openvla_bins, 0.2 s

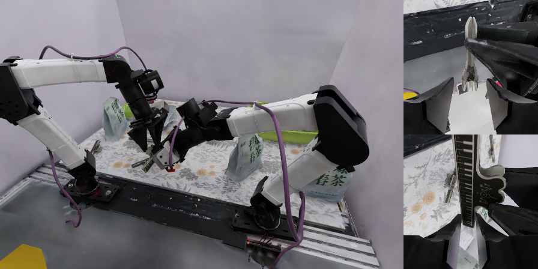R -124 40 653, -80 38 47, -55 -78 -29, 19. L -157 35 612, 36 86 37, 89 -20 -41, 49. Camera 576, -1 -82 -57

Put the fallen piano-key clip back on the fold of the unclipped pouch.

128 128 128 128 128 128 0 128 128 128 128 128 128 19
